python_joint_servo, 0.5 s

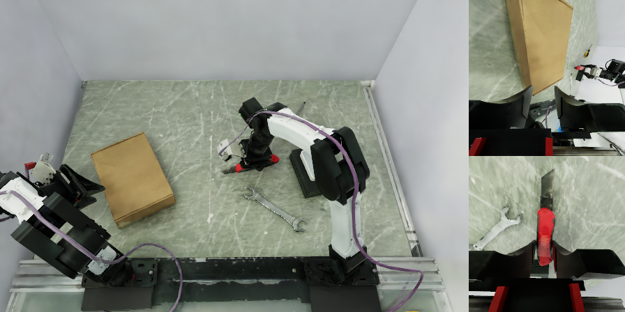R joints 32 118 89 -56 -15 -75, 334 -82 53, -6 27 -96, 95 30 3, 36. L joints 55 75 48 -62 48 18, 194 380 132, 63 -41 -66, 33 -62 71, 51. Camera -189 2 958, 52 -1 -85, -1 -100 1
right.servo_j([0.560, 2.054, 1.556, -0.984, -0.267, -1.306])
right.gripper.move(0.036)
left.servo_j([0.969, 1.316, 0.845, -1.090, 0.843, 0.322])
left.gripper.move(0.051)

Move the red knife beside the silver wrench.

right.servo_j([0.522, 2.228, 1.731, -1.102, -0.313, -1.638])
right.gripper.move(0.000)
left.gripper.move(0.050)
